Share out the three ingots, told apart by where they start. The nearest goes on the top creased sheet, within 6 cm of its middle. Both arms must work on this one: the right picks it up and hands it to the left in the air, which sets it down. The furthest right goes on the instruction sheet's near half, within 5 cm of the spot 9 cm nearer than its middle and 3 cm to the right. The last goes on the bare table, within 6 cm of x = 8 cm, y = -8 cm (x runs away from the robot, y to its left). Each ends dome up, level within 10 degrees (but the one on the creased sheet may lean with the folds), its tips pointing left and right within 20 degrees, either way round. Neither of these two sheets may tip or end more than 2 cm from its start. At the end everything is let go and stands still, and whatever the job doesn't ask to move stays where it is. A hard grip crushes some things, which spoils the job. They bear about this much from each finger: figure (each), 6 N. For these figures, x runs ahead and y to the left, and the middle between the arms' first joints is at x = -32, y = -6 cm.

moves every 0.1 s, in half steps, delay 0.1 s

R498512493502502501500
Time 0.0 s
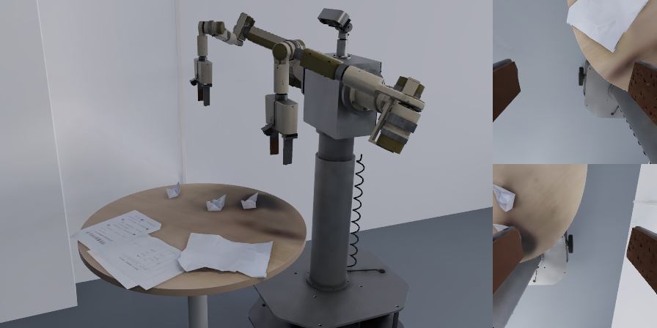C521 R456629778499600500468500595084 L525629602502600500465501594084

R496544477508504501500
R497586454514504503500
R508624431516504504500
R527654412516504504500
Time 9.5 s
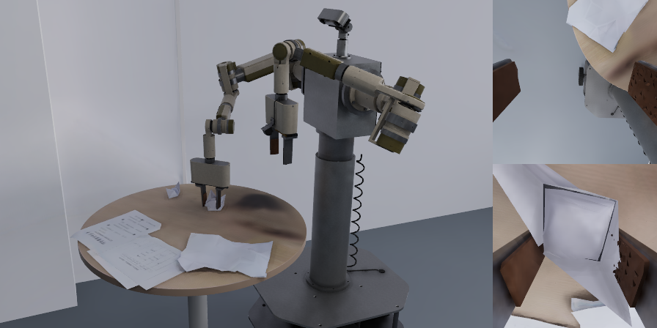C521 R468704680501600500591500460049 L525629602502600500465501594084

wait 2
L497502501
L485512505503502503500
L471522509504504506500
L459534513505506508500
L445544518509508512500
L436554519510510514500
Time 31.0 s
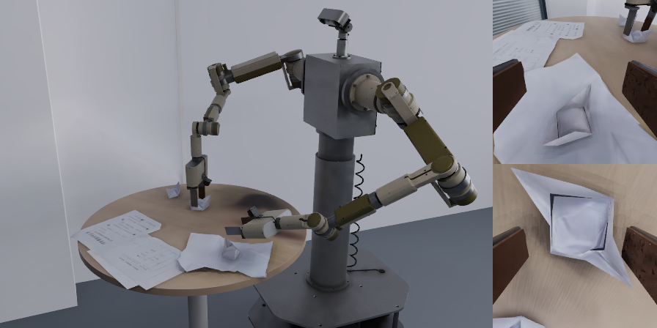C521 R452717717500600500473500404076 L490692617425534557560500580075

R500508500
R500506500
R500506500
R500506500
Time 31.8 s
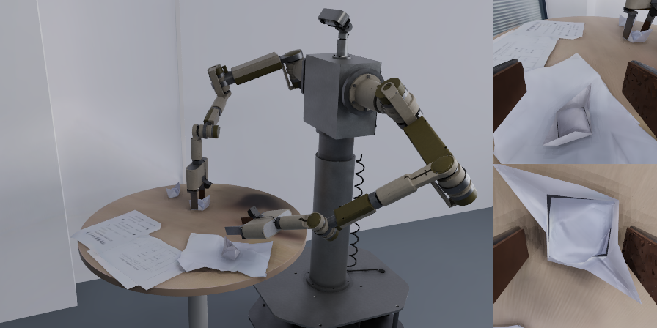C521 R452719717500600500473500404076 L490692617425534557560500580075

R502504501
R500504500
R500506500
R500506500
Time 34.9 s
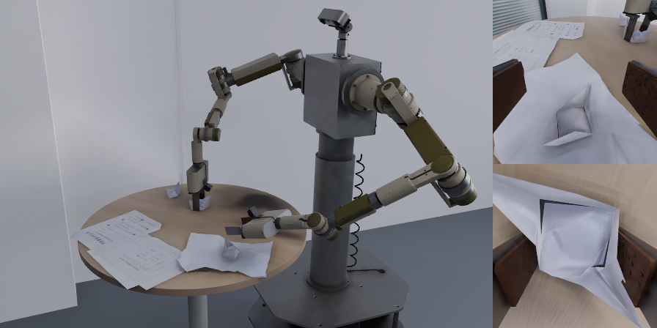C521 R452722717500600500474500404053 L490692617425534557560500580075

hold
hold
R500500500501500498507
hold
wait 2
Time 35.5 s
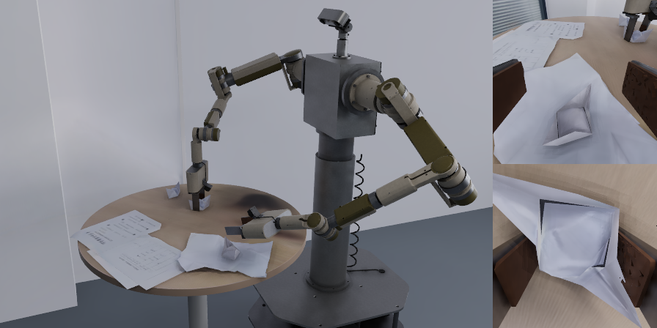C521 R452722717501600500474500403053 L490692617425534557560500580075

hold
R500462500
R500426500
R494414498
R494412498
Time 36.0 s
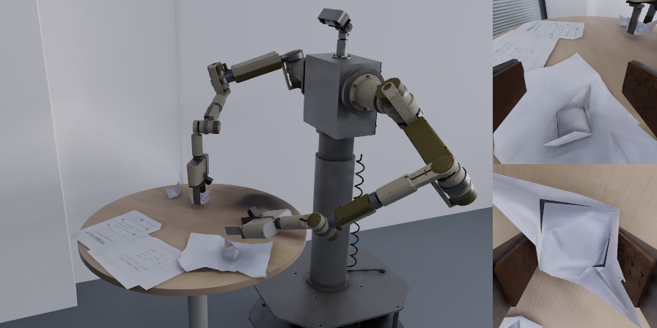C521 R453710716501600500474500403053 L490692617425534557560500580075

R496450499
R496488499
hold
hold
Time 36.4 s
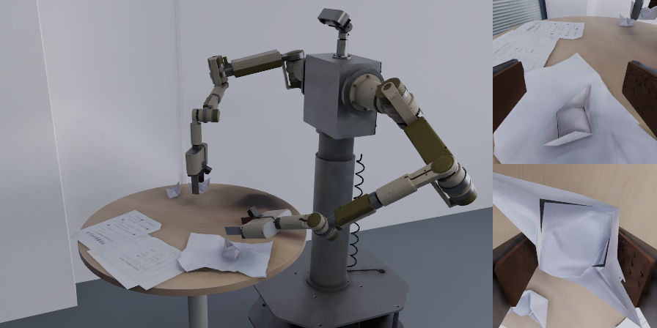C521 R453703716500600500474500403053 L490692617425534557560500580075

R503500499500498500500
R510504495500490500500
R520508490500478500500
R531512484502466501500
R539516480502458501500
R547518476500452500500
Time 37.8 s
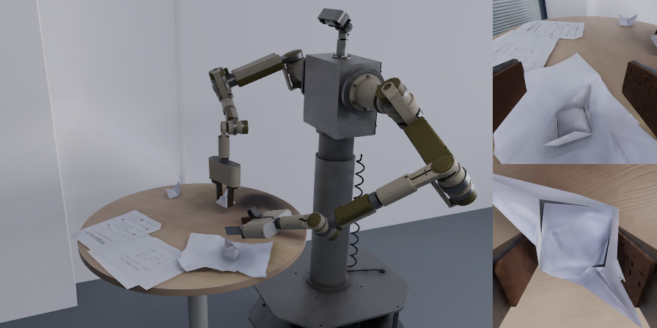C521 R482713702500600501577501436053 L490692617425534557560500580075

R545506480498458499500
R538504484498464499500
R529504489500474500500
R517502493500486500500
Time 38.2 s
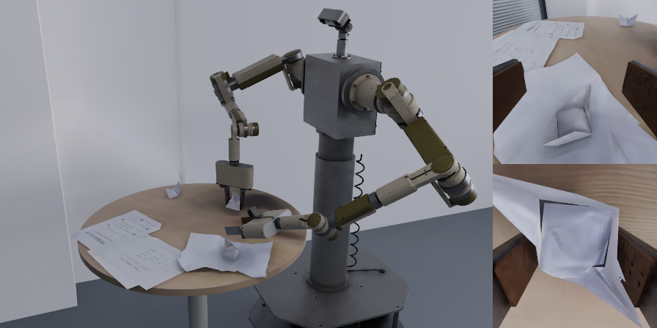C521 R490714699500600500591500459053 L490692617425534557560500580075

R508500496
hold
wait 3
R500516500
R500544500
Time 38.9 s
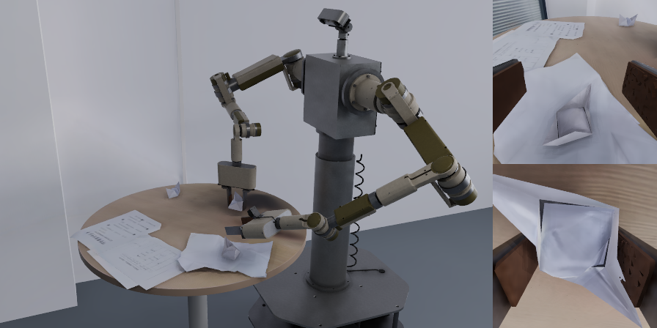C521 R492716698500600500592500462053 L490692617425534557560500580075

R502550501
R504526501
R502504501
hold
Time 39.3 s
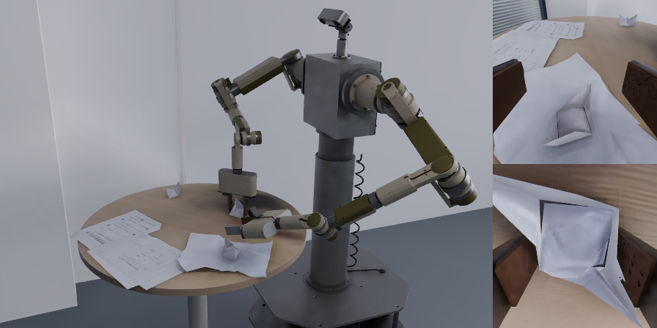C521 R492721699500600501592500461053 L490692617425534557560500580075

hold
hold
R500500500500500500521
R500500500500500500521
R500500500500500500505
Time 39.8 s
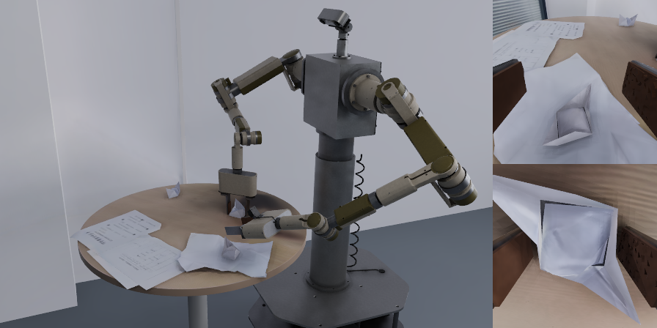C521 R492721699500600501592500461074 L490692617425534557560500580075

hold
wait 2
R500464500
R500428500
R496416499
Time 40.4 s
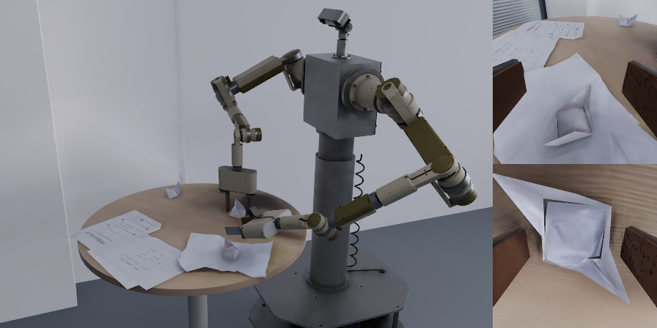C521 R493714698501600500592499462074 L490692617425534557560500580075

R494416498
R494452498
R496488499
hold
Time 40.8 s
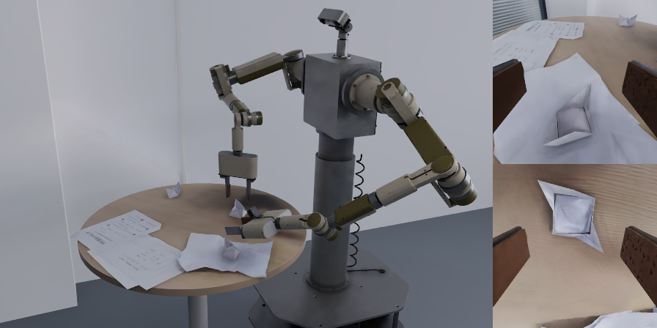C521 R492703697500600500593500462074 L490692617425534557560500580075

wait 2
R488502504497504501500
R458508517494512504500
R421514537490524509500
R390516558484534514500
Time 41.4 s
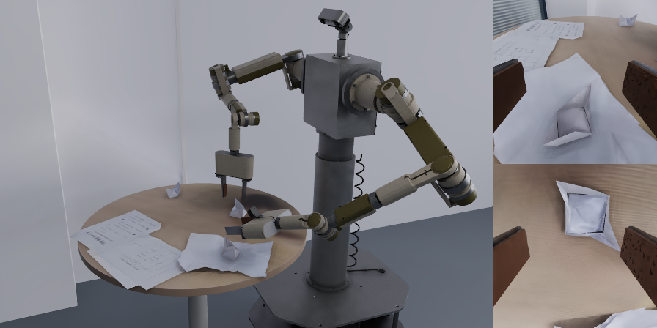C521 R483704701496600496588501453074 L490692617425534557560500580075

R370516578481538518500
R360512600480542520500
R362504618480542520500
R373494627480540520500
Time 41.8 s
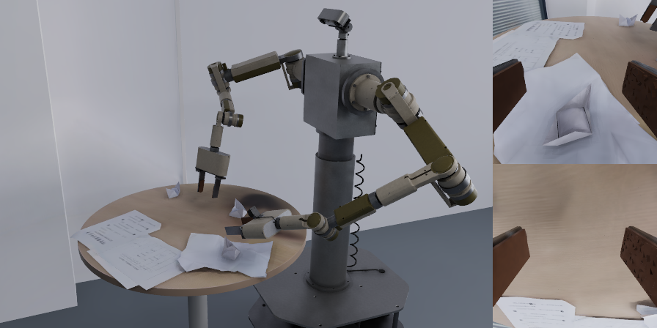C521 R454706720478596483569503428074 L490692617425534557560500580075

R390486628480536520500
R411482623482530519500
R433480608486526516500
R456482582491518512500
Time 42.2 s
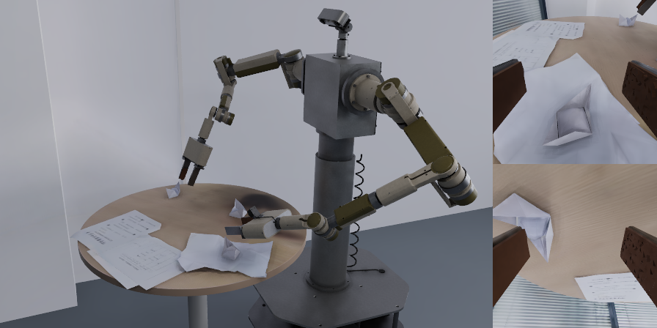C521 R434702744460588477550500413074 L490692617425534557560500580075

R476490549495510507500
R491496520
R498500506
hold
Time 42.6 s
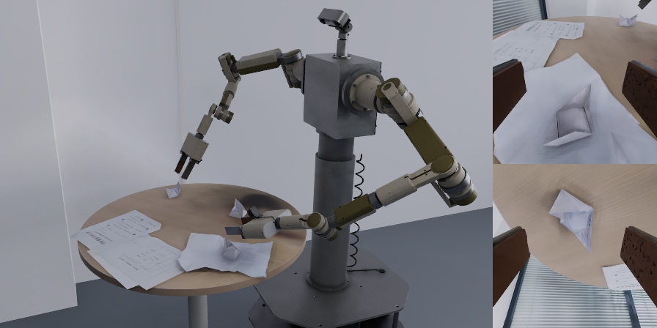C521 R431701752456587477546500411074 L490692617425534557560500580075

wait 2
R491510495
R472536483
R454564475500502500500
R449580471
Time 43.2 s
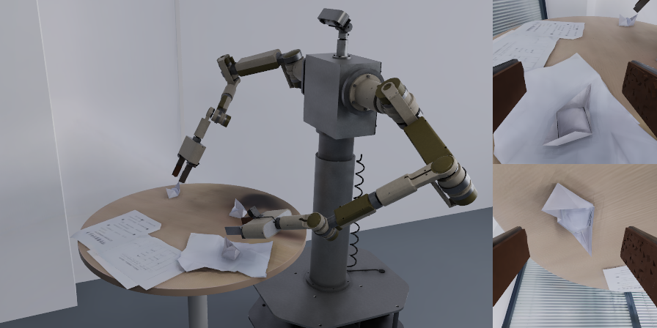C521 R425708748455586477545499411074 L490692617425534557560500580075

R458576474501502498500
R476552483
R492520493
hold
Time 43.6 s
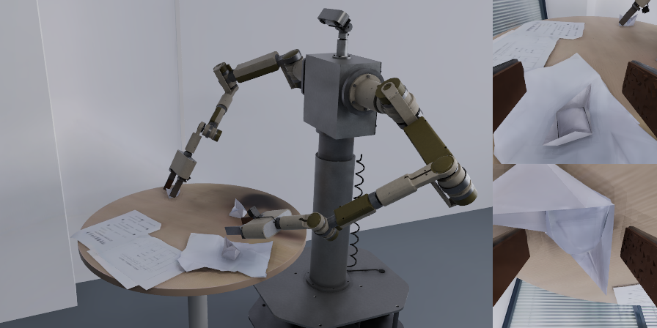C521 R418719745456587478544499410074 L490692617425534557560500580075

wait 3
R500502500
hold
R500504500
R500504500
R500504500
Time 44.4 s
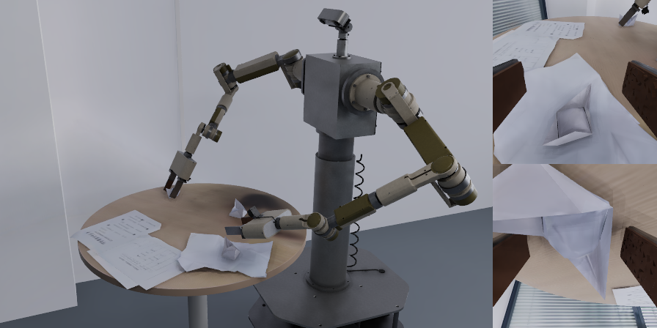C521 R419719745456587478544499410074 L490692617425534557560500580075

R500504500
R500504500
R500504500
R500504500
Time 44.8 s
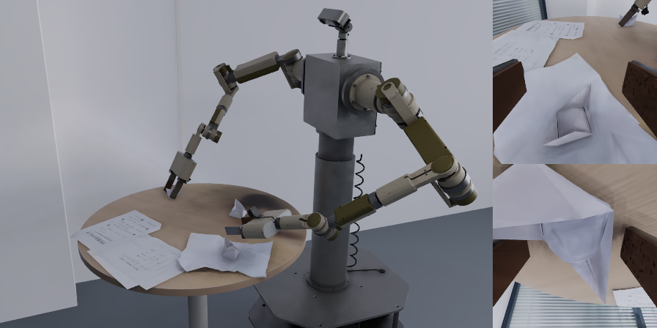C521 R419720745456587478544499410074 L490692617425534557560500580075

R500504500
R500504500
R500500500
hold
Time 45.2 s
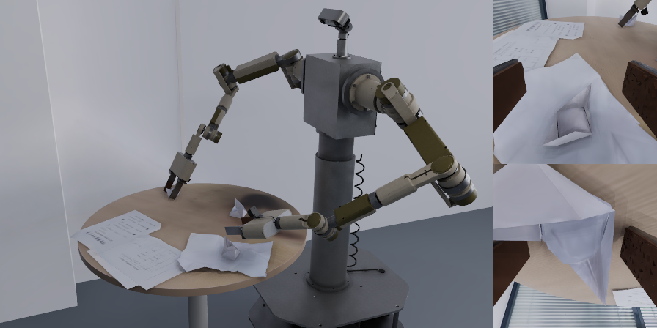C521 R418720745455587478545500411074 L490692617425534557560500580075

hold
hold
R500500500500500500476
R500502500500502500476
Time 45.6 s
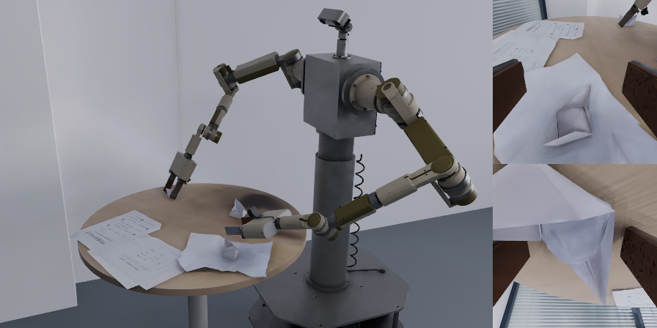C521 R418720745455587478545500411057 L490692617425534557560500580075

R500502500500502500487
R500500500500500500492
hold
hold
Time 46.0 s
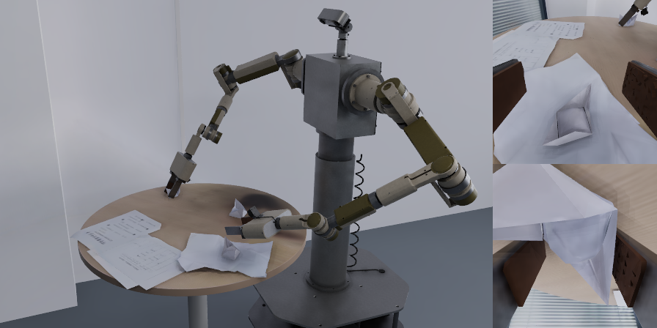C521 R418720745455587478544500410047 L490692617425534557560500580075

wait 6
R502462501
R502426501
R498410495
R496410499
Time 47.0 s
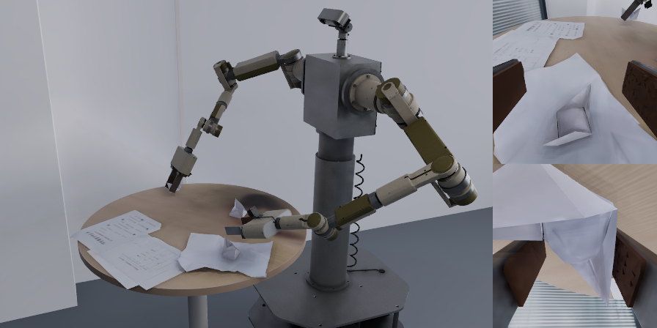C521 R419709744456587478544499410047 L490692617425534557560500580075

R496448499
R496486499
hold
hold
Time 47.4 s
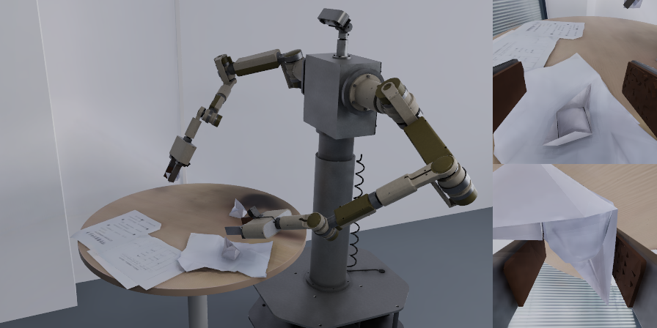C521 R419702743456587477544499410047 L490692617425534557560500580075

R498500499
R498506495501496498500
R497512486503492497500
R495516479503488497500
R496520471502484494500
R493524466501484492500
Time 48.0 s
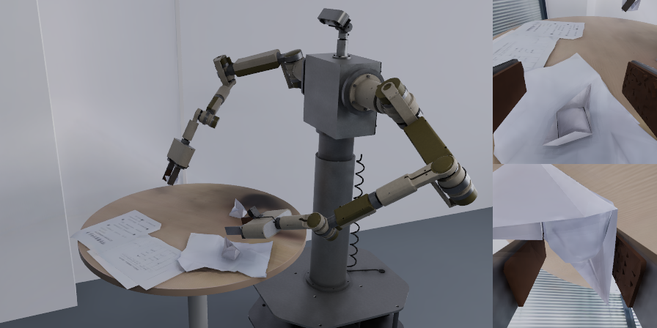C521 R418706741461589476552500415047 L490692617425534557560500580075

R492524457501482492500
R492524450500478494500
R493522444498476493500
R491522442496476492500
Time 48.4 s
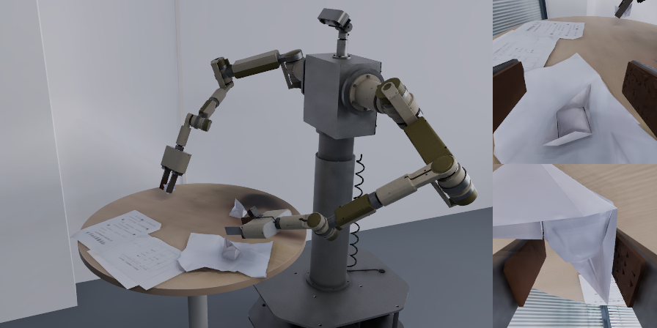C521 R416712729472591469568496426047 L490692617425534557560500580075

R489518436493476495500
R488512432492476497500
R487508429492476499500
R487504425489476500500
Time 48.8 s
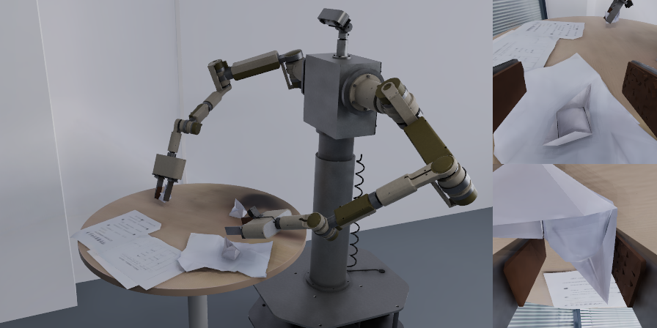C521 R413715714480589459581491442047 L490692617425534557560500580075

R485500424489476502500
R482494426488478504500
R482490427485482507500
R478488431486484510500
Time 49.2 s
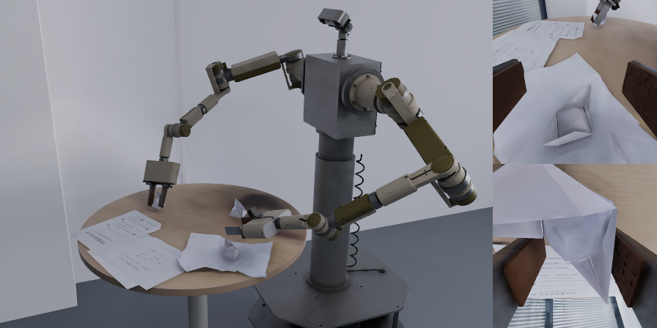C521 R409714700484584448589489455047 L490692617425534557560500580075

R479486435488484509500
R480482438486486510500
R478482443487490512500
R479482452490492511500
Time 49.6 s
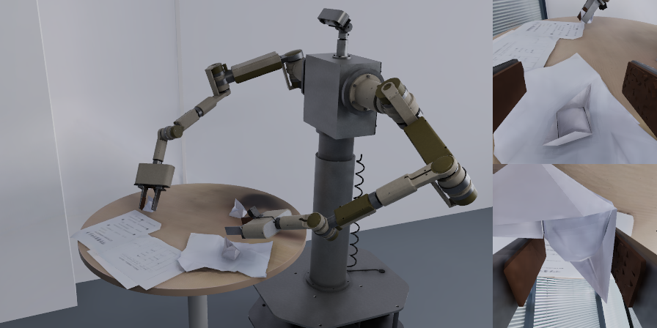C521 R404711687483577438594493466047 L490692617425534557560500580075

R483482458490492509500
R482484466492494510500
R486488474495496509500
R490490480496498505500
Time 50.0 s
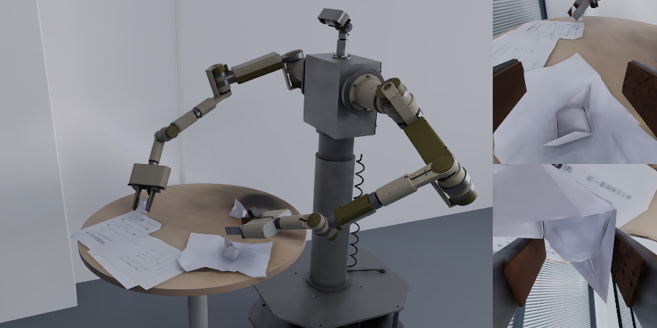C521 R400707679481572433596499471047 L490692617425534557560500580075

R496494488
R499498496
hold
hold
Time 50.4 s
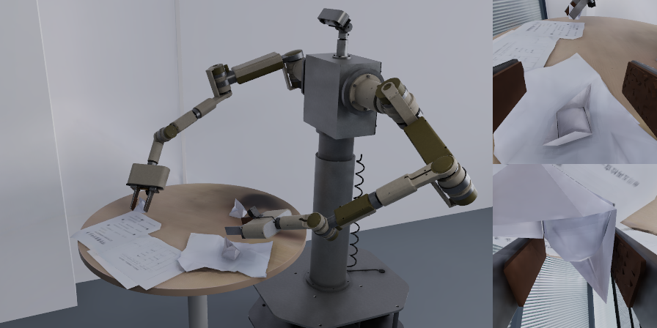C521 R399707678480571432596500471047 L490692617425534557560500580075

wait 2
R498522499
R498562499
R503570499
R505536498
R505508498
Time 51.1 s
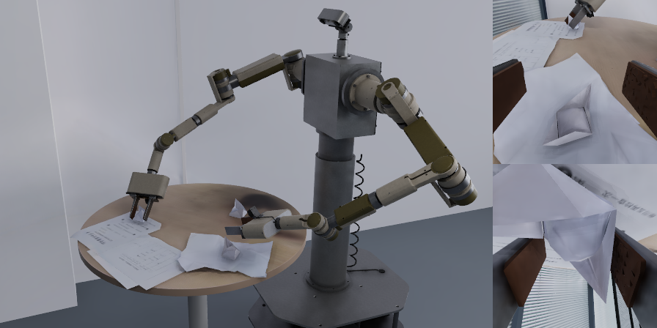C521 R399717678480571432596500471047 L490692617425534557560500580075

hold
hold
hold
hold
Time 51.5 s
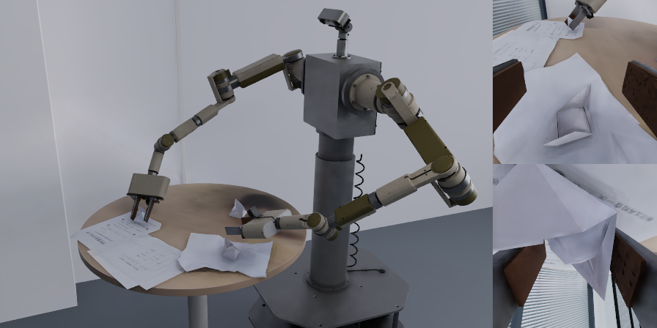C521 R400717678480571432596499471047 L490692617425534557560500580075

R500500500500500500519
R500500500500500500519
R500500500500500500505
hold
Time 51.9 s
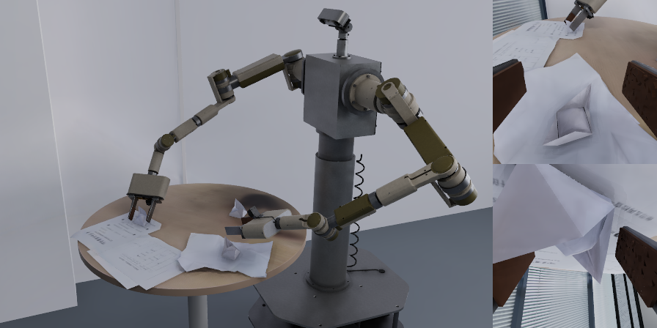C521 R400717678480571432596499471065 L490692617425534557560500580075

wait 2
R503462510
R506424519
R498412529
R498412529
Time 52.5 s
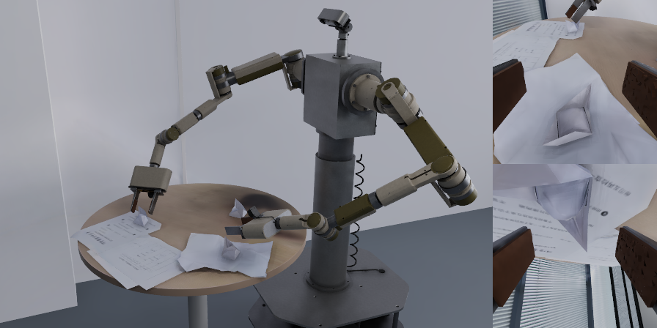C521 R401704680481571432596499471065 L490692617425534557560500580075

R499450515
R496488505
hold
hold
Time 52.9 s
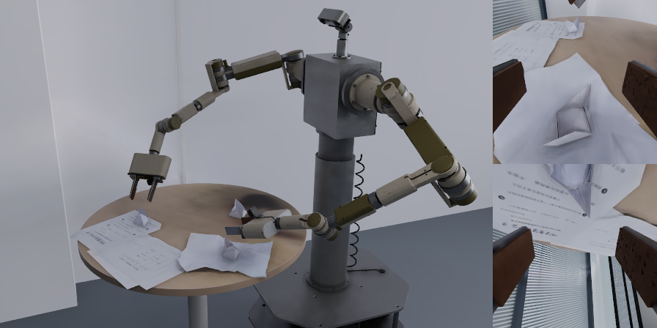C521 R402697682480571432596499472065 L490692617425534557560500580075

hold
hold
hold
hold
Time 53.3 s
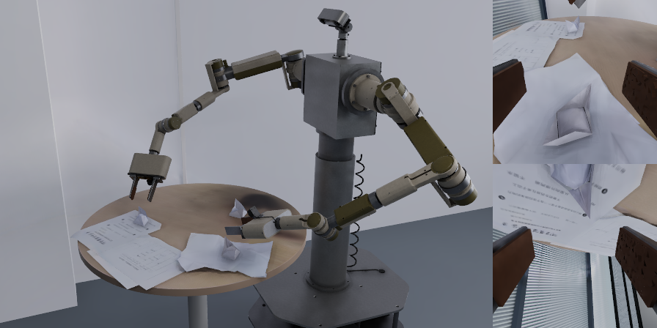C521 R402697682480571432596499472065 L490692617425534557560500580075

hold
hold
hold
hold
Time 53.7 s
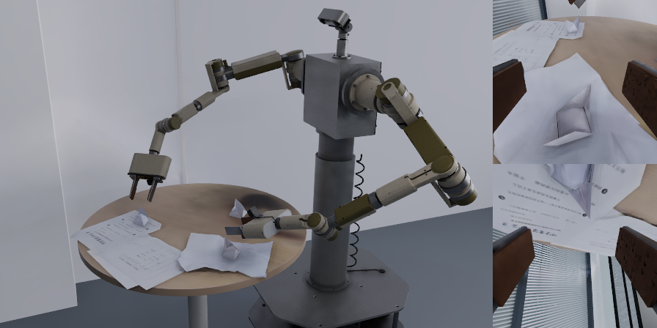C521 R402697682480571432596499472065 L490692617425534557560500580075

hold
hold
hold
hold
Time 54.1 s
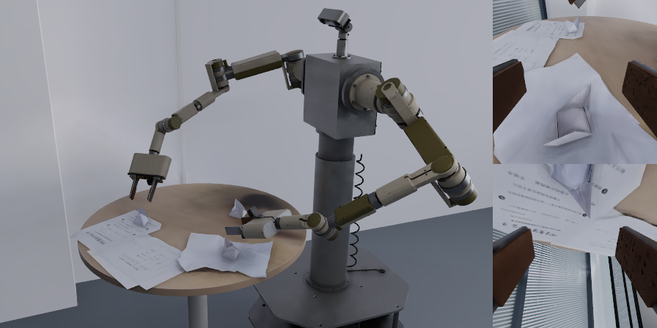C521 R402697682480571432596499472065 L490692617425534557560500580075

done
